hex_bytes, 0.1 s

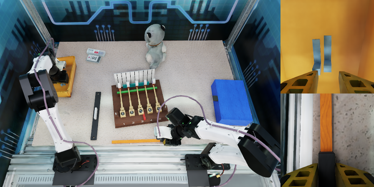R 123 943 282, -43 90 -1, -3 0 100, 18. L -438 918 603, 0 99 15, 100 0 3, 23. Camera 956, 0 87 50, 100 0 0

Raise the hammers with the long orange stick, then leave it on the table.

800800800800800800FFF8057F57BB800800800BE4
